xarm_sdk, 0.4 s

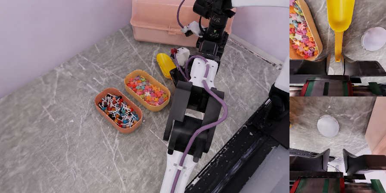R 284 -315 87, 1 1 -100, 42 -91 0, 50. L 287 -126 31, 53 -12 -84, -22 -97 0, 40. Camera -4 345 742, 42 -40 -81, -68 -73 0
right.set_servo_cartesian([284.2, -314.6, 87.2, -179.9, -0.4, 24.7])
right.set_gripper_position(496)
left.set_servo_cartesian([287.4, -125.6, 30.6, -179.7, -32.9, -13.1])
left.set_gripper_position(396)

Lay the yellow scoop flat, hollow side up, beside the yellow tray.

right.set_gripper_position(494)
left.set_servo_cartesian([286.8, -124.9, 82.0, -180.6, -33.1, -12.6])
left.set_gripper_position(408)
